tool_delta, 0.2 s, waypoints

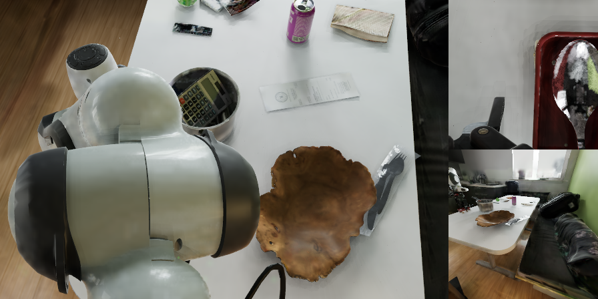R -223 922 499, 0 100 -2, -96 1 30, 88. Camera 959, 0 87 49, 100 -1 0

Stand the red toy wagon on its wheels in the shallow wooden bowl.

R497503502499498500500
